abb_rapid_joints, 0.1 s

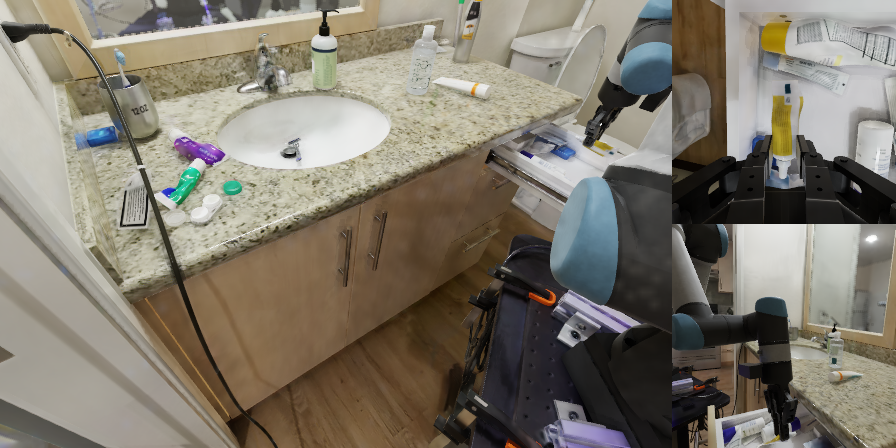R joints -212 -58 110 -154 -95 110, 586 -233 -24, 15 -19 -97, -59 77 -24, 21. Camera -130 425 377, 70 -3 -71, -1 -100 3
MoveAbsJ [-212.0,-58.4,109.7,-154.3,-94.7,110.3], vmax, fine, tool0;
g_MoveTo 20.8;

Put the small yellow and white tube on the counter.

MoveAbsJ [-211.8,-59.8,110.0,-153.4,-94.8,110.6], vmax, fine, tool0;
g_MoveTo 0.1;
